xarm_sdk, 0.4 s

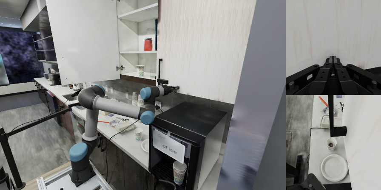R 630 -356 646, 97 -24 0, -24 -97 0, 1. Camera -248 -848 890, 69 66 -29, 69 -72 0
arm.set_servo_cartesian([629.7, -355.7, 646.5, -74.9, -89.7, -118.9])
arm.set_gripper_position(11)

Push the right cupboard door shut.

arm.set_servo_cartesian([637.1, -349.9, 648.6, -60.3, -89.8, -133.0])
arm.set_gripper_position(1)
